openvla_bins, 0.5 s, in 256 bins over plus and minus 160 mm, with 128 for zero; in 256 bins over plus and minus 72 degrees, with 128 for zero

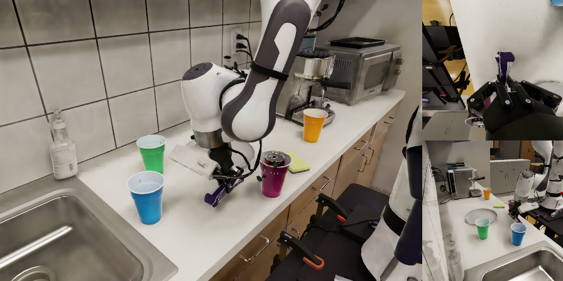R 40 126 779, 20 79 58, -74 -27 62, 22. Camera 654, 0 -89 -46

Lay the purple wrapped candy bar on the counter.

132 152 100 129 136 131 31
